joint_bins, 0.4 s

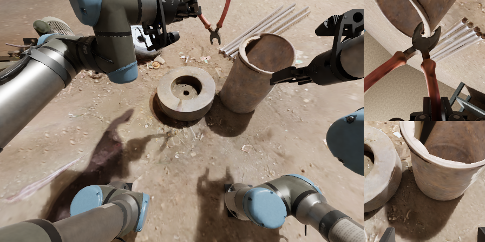R joints -72 -53 -112 -78 84 15, 369 -357 415, 47 2 -88, 2 -100 -1, 87. L joints -98 -87 -102 -17 54 157, 554 -68 527, 62 -69 -38, 42 70 -58, 14. Camera 70 -37 747, 43 3 -90, 1 -100 -2

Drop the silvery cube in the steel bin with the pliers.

128 128 128 128 128 128 255 176 127 93 113 127 80 0
